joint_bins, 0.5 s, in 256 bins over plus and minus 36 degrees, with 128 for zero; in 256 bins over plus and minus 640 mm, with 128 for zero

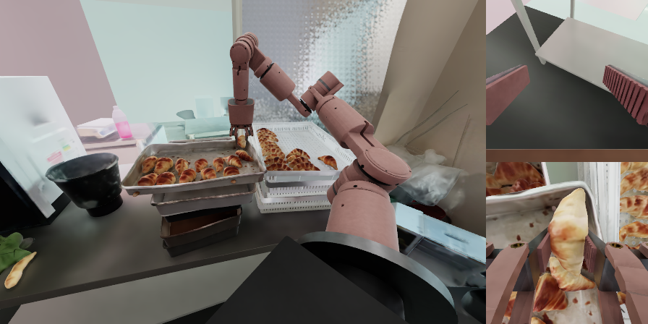R joints 19 39 31 -74 71 127 72, 510 -483 301, 27 -26 -93, -69 -73 1, 31. L joints -80 -97 93 -99 19 43 -26, 570 467 -173, 73 4 -68, 4 -100 -2, 81. Torso joints 81. Base. Head -44 29. Camera 37 -34 567, 63 -61 -49, -70 -72 0

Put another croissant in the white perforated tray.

149 136 115 148 129 130 118 91 128 128 128 128 128 128 128 255 128 128 128 128 128 128
